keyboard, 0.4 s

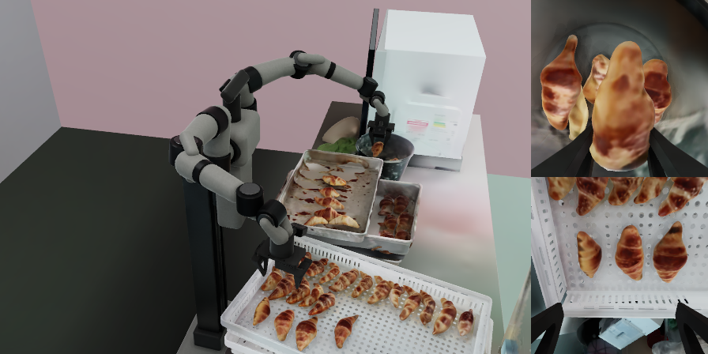R 39 953 951, 0 100 0, 89 0 -46, 89. L 446 1093 1817, -4 99 -15, -96 0 27, 38. Base. Camera 1318, 0 56 83, 100 0 0

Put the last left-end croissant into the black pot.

L> f7 w1 x1
